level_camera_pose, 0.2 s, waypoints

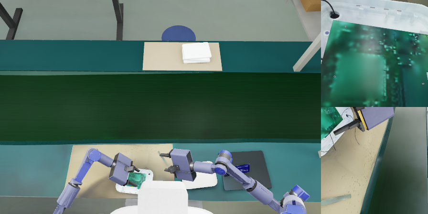R 7 1149 290, -83 51 24, -25 -72 65, 82. L -147 1301 247, 73 60 -32, -8 -38 -92, 82. Camera 1351, -1 89 46, 100 1 0
R502787323417551524475428565082 L463825312573560468492462408082

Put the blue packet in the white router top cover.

R502787323417551524475428564082 L465825312573558465491457410082
